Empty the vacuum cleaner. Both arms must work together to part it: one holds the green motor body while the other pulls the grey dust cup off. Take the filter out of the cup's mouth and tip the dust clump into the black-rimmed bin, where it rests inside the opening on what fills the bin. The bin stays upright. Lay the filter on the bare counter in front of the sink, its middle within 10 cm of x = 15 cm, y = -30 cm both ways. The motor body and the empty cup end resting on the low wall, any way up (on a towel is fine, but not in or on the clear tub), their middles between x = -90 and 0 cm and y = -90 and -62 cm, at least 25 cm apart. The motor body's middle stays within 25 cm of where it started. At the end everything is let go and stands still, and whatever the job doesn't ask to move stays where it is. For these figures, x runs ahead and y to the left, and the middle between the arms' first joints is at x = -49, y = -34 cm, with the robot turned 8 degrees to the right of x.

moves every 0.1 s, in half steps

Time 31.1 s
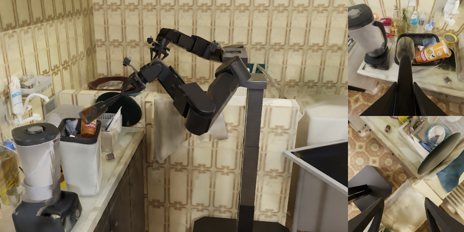C520 R471607774464588470436500577060e554591824 L446605607420560494493500600025e526604556

R499498506 L503508506
R499498504
R501498504
L502494498
L500496498
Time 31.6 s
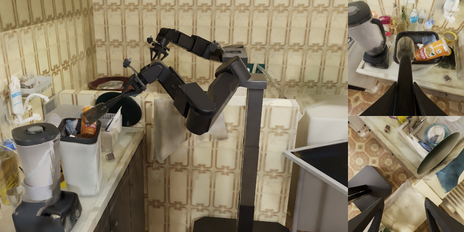C520 R470607774463588470437500577060e554591824 L446606607421561495493500600025e526603555

hold
hold
hold
L510496497501502504490
L519492491501506508490
L534488483500510514490
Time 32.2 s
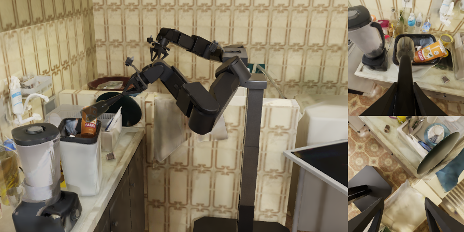C520 R470607774463588470437500577060e554591824 L448604607418557498497498600025e531601553

L544488480498512516490
L546488479498512514490e593448469
L540486482498510514490e589426475
L532486485496508513490
L529492492495508509490
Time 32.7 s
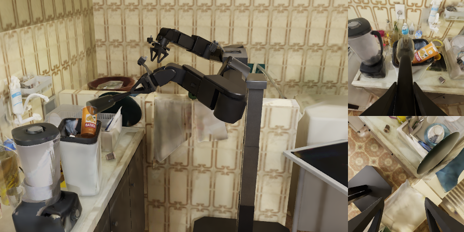C520 R470607774463588470437500577060e554591824 L457601604411545509508496600025e552586548

L526492496495508509490
L527494494493508509490
L530500524497518510490
L533504548500524512490
L526514587503530510490
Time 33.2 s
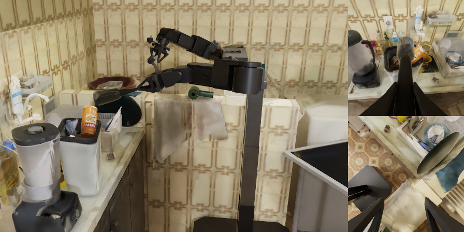C520 R470607774463588470437500577060e554591824 L463600609409536521522500597025e560569550

L520522610503530504490
L510522626509532505490
L510526626512532502490
L507522622510530503490
L505514637511532505490
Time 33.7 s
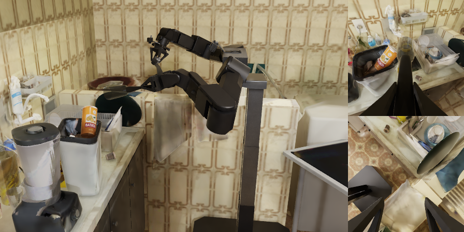C520 R470607774463588470437500577060e554591824 L465605636415533541544501590025e540602551

L509522650508536503490
L512524656508538503490
L509528652508538503490e388602595
L507528649508536503490e401598603
L494536640508530499490
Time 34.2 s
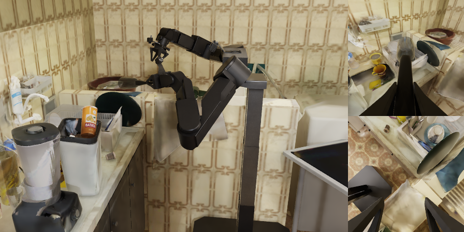C520 R470607774463588470437500577060e554591824 L469610673431527568570500571025e513627571

L492544641506530499490
L491542639508528501490
L491550637508526499490e457570609
L491556637508524501490e469570607
L491562637512524498490
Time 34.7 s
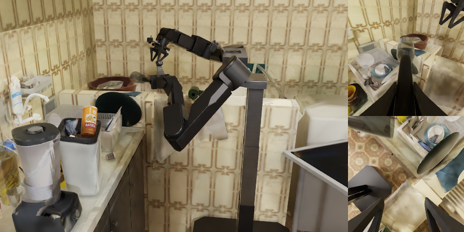C520 R470607774463588470437500577060e554591824 L471617706451516586587501549025e500641595

L495584636507524495490
L490584631508522497490
L492586632510522499490
L490590631510520497490e500546603
L492596630508518497490e503544609
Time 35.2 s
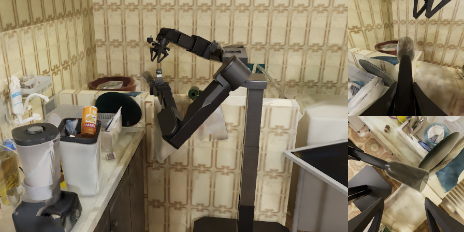C520 R470607774463588470437500577060e554591824 L473632738473503596596500527025e496649617

L492596630510518497490
L494596626508518497490
L489594621506516497490
L487580609504514499490
L486572601504512501490
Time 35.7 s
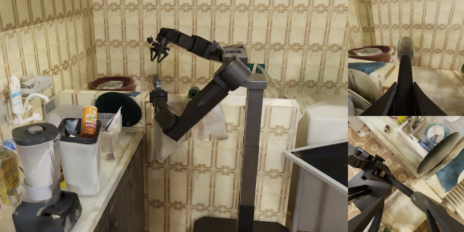C520 R470607774463588470437500577060e554591824 L475648766492491599600499508025e495651641

L485570581502508500490
L487574568496502499490
L489568548
L493562537
L495546525
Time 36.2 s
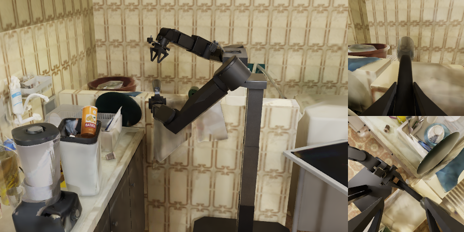C520 R470607774463588470437500577060e554591824 L474662777494490599600499506025e495649656

L498536516
L502520512
L504512512
L508504511
L508502511
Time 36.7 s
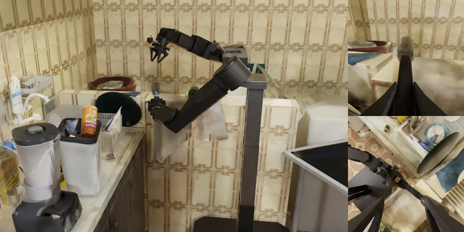C520 R470607774463588470437500577060e554591824 L473665778494491599600499506025e495649658

L508502511
L508502511
L507502509
L503504504
L500506500
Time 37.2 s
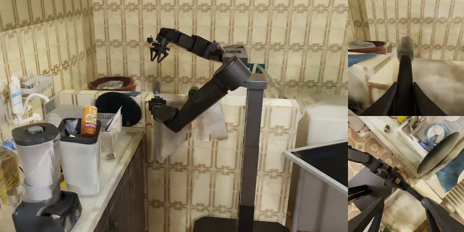C520 R470607774463588470437500577060e554591824 L474665779494491599600499506025e496649659

L500504500
hold
hold
L502500502500500500532
L502500502500500500532
L500500500500502500528
